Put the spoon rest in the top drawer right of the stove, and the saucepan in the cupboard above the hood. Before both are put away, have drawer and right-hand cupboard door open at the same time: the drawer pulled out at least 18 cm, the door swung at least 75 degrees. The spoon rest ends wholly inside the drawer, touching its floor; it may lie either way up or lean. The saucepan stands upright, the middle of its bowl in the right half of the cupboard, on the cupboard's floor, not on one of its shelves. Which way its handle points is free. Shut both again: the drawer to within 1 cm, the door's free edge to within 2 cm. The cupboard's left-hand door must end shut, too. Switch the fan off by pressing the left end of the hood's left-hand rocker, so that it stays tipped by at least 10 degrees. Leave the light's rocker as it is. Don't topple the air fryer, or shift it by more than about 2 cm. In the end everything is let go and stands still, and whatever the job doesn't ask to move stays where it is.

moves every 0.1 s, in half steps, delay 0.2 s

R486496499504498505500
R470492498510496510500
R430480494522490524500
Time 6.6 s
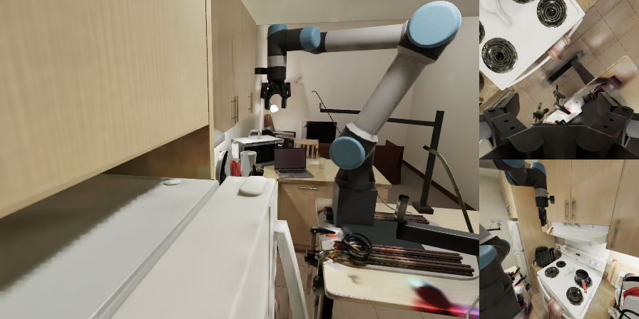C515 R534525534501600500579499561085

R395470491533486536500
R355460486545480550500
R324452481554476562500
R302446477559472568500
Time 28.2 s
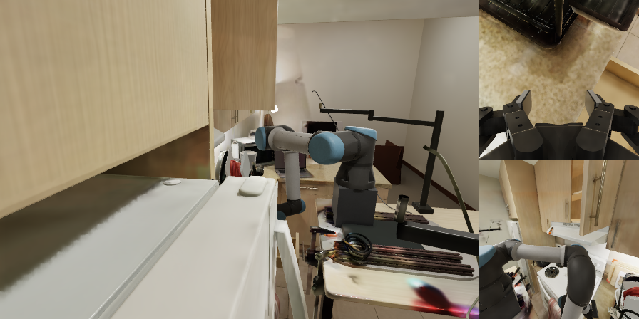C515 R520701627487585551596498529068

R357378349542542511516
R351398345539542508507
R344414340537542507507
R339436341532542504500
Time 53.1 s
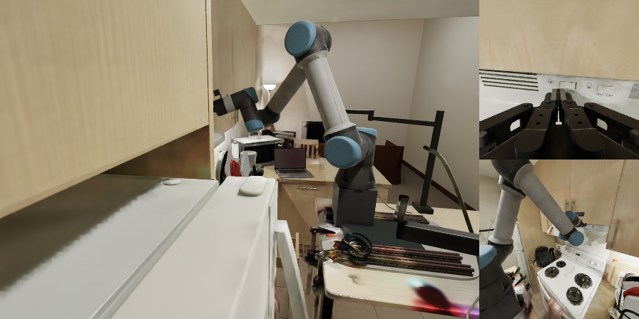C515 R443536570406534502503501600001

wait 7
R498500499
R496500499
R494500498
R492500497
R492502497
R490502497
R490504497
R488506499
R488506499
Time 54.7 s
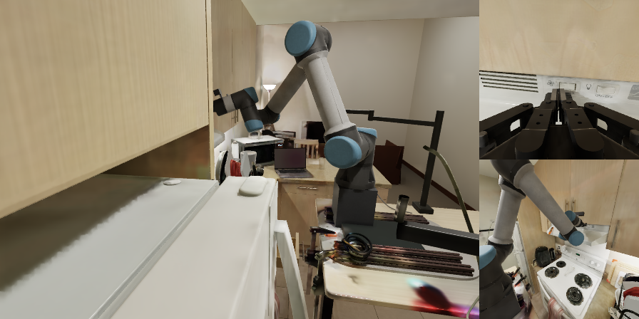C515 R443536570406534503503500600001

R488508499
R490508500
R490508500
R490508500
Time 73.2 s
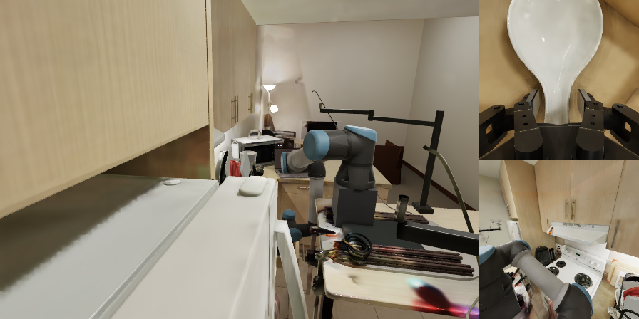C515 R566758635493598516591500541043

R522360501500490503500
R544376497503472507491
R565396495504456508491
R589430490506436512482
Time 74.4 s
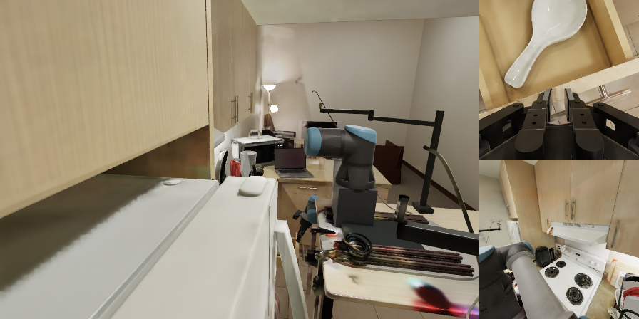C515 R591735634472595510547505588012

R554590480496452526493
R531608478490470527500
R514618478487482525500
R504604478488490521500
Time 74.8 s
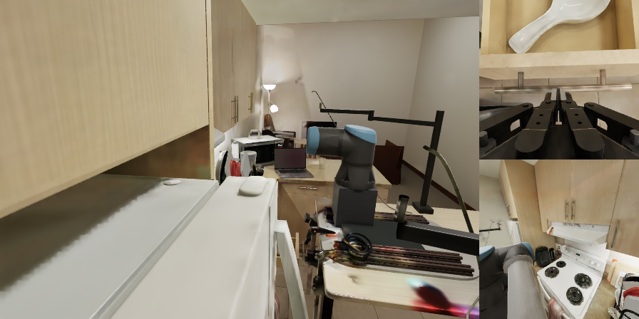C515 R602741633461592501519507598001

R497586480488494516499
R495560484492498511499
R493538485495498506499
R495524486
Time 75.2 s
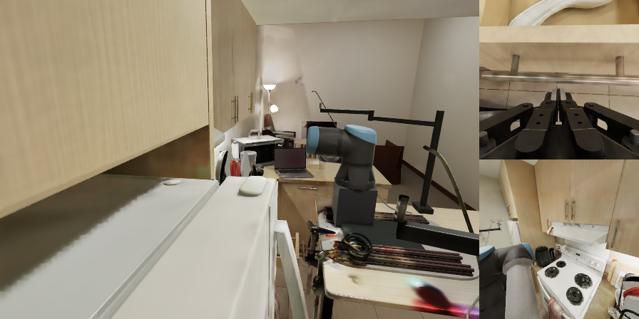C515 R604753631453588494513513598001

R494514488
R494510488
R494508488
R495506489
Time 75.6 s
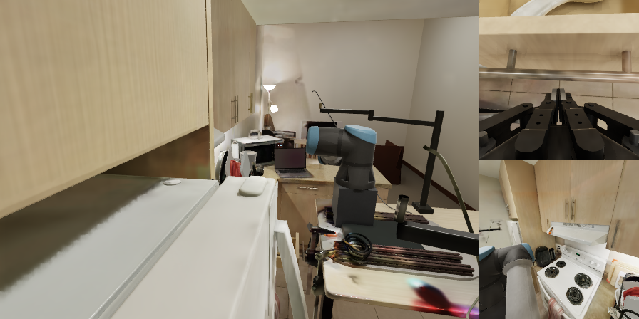C515 R604756631452587493512515598001

R496504492
R498502496
hold
hold
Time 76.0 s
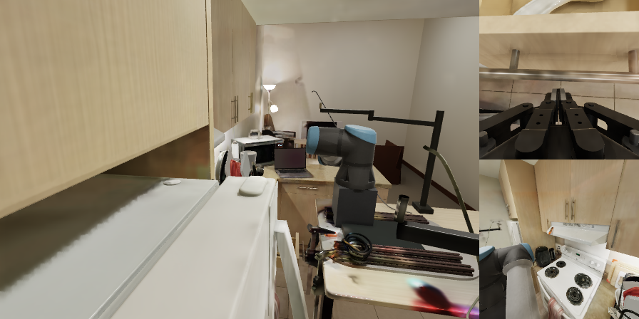C515 R603757630451587492512515598001

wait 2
R496498502
R492496504
R471492509500500503499
R451490514
R413490521501500506499
R383490529503500507499
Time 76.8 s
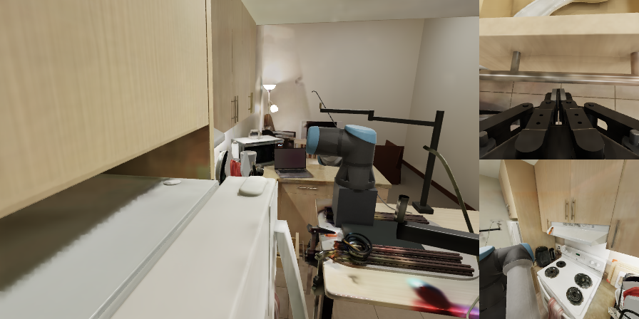C515 R602757630451587492512515598001

R351492535503500510499
R326494539503500510499
R309496542503500510499
R301498543503500510499
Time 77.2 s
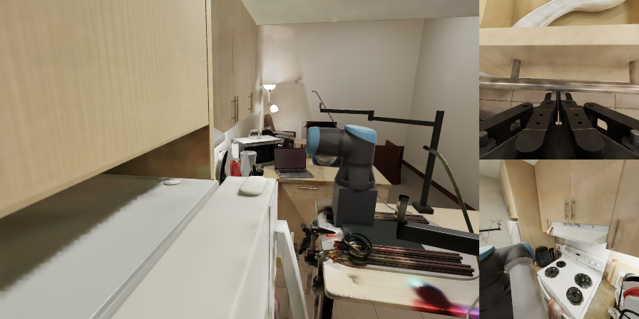C515 R590756632449586493512515598001

R302498541503500510499
R306498539503500510499
R327498535503498510499
R344498530503498510499
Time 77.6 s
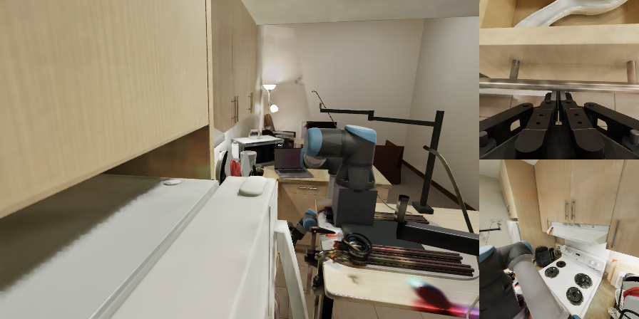C515 R568756637446584494512515598001

R374498524501498508499
R397498519503500507499
R425498515
R446498510
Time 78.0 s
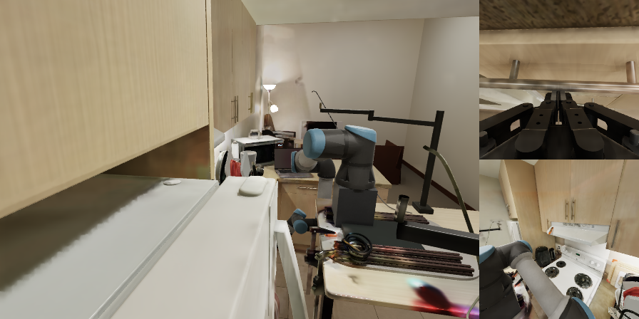C515 R549756641443582494511515598001

R464498506
R478498504
R484498501
R489498502
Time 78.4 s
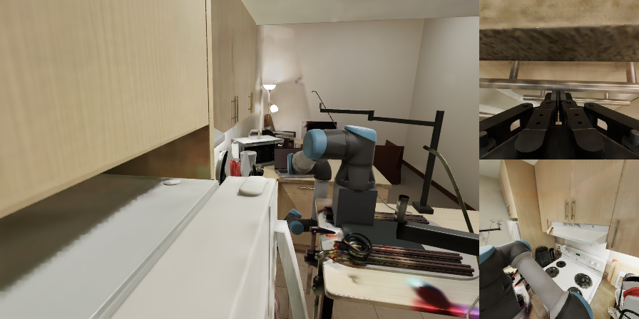C515 R542756642442581495511514598001

R492498501
R493498500
R493498500
R496498499
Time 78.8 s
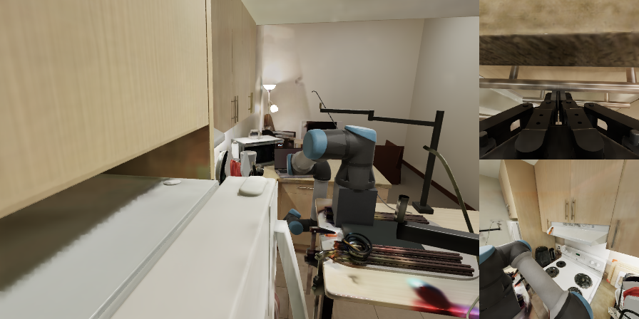C515 R541756643442581495511514598001

hold
hold
hold
R508498499
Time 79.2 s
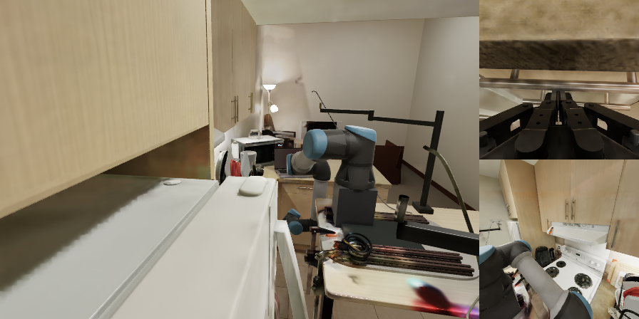C515 R541756643441581495511514598001

R516498499
R536496494500500503499
R556492494
R568464498503500507524
R576438501506498509524
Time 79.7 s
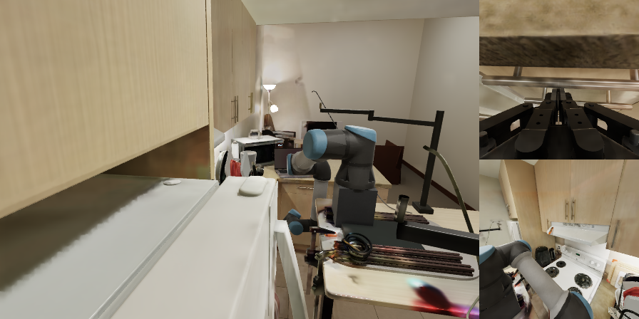C515 R542756641441580495510514598001

R574406507509498511540
R572384510511498513540
R565378513512498511540
R559378514512498511540
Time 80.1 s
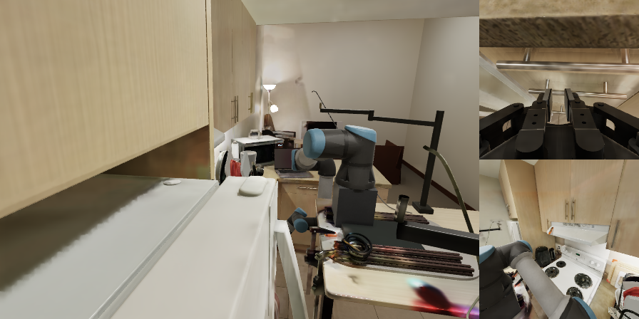C515 R549750641438578495509513599021

R549398511510498510540
R540418509508500506540
R529446508506500505530
R521466508503500502519
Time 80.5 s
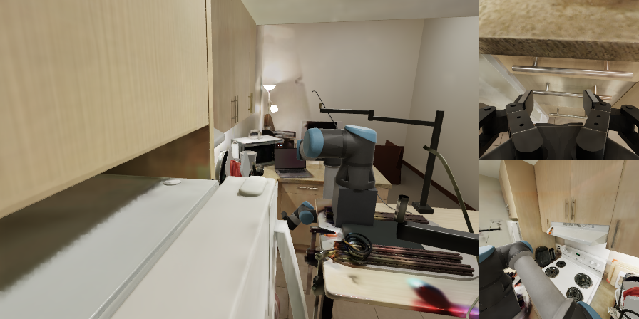C515 R556736641434575498507509599061

R515480506502500501506
R513490507
R510494507
R510496507
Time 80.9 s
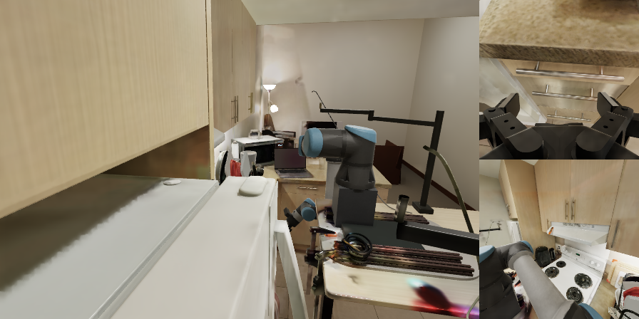C515 R558731642433574499507507600085

R508496506
R506498505
R503500502
hold
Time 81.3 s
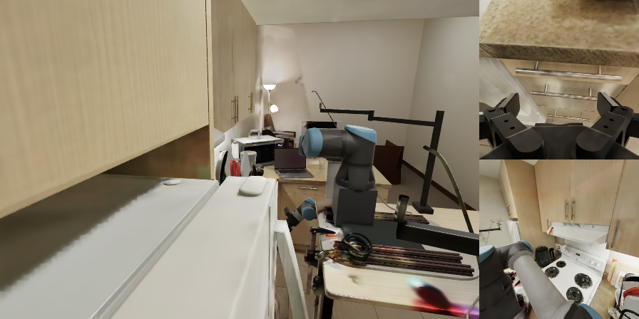C515 R558731642433574499507507600085

hold
hold
hold
hold
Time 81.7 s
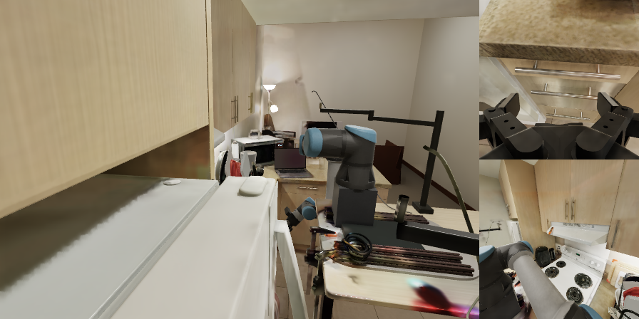C515 R559730643433574499507507600085

hold
hold
hold
hold
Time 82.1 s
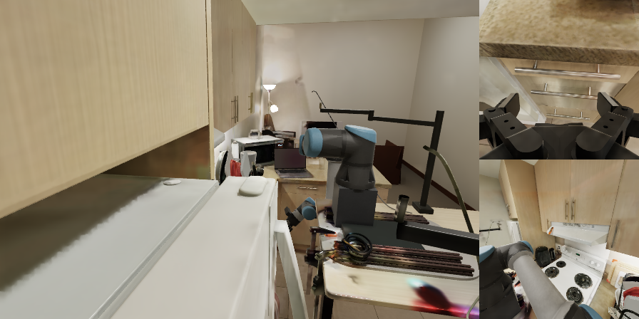C515 R559730643433574499507507599085

hold
hold
hold
hold
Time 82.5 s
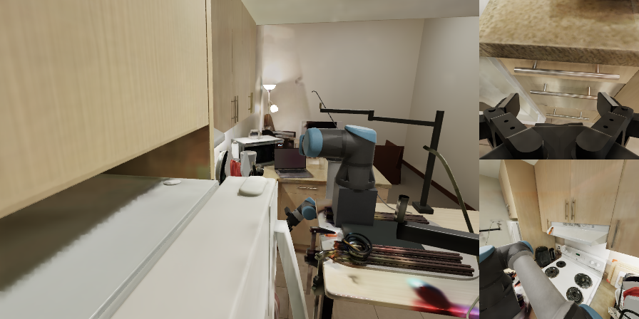C515 R559730643433574499507507600085

hold
hold
hold
hold
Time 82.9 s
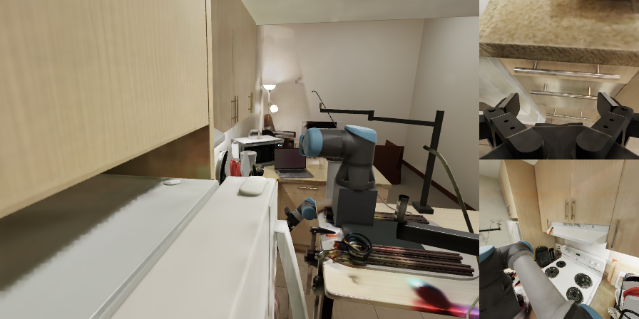C515 R559730643433574499507507600085

done
